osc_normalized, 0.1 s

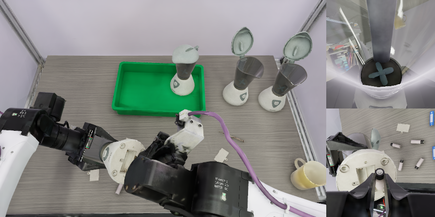R 173 43 325, 75 30 -60, -13 -82 -56, 14. L 208 144 247, 0 -72 -69, 89 -32 33, 62. Camera -3 7 850, 50 -1 -86, -1 -100 1

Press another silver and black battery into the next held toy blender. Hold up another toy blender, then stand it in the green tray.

[-0.023, 0.012, -0.014, 0.006, 0.003, 0.005, 1.00, 0.000, 0.001, -0.002, 0.000, 0.000, 0.000, 0.52]
